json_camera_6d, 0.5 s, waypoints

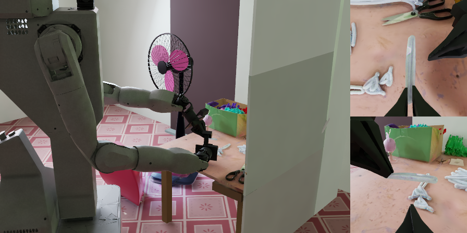R 167 145 1938, 28 -25 93, 96 11 -26, 0. L 148 97 1998, 56 78 -28, -69 25 -68, 6. Base. Camera 879, 0 -94 -34
{"right": {"position": [0.167, 0.145, 1.938], "rotation": [0.035, -0.963, -0.268, 0.960, 0.107, -0.260], "gripper": 0.000}, "left": {"position": [0.148, 0.097, 1.998], "rotation": [0.460, -0.569, -0.681, -0.691, 0.252, -0.677], "gripper": 0.006}, "base": [0.000, 0.000, 0.000]}

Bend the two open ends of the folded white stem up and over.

{"right": {"position": [0.171, 0.145, 1.944], "rotation": [0.034, -0.963, -0.268, 0.960, 0.107, -0.260], "gripper": 0.000}, "left": {"position": [0.146, 0.097, 1.998], "rotation": [0.460, -0.569, -0.681, -0.691, 0.252, -0.677], "gripper": 0.000}, "base": [0.000, 0.000, 0.001]}
